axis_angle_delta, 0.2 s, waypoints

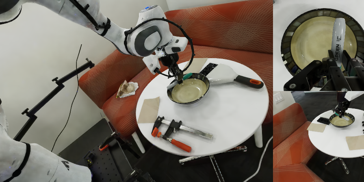R 593 92 108, 1 -1 -100, 28 96 -1, 21. Camera 307 -401 573, 14 80 -58, 76 -46 -45

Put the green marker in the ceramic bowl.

position: 0.4 -1.0 -0.5; rotation: 0.42 0.36 0.83 1.8; gripper: 0.0
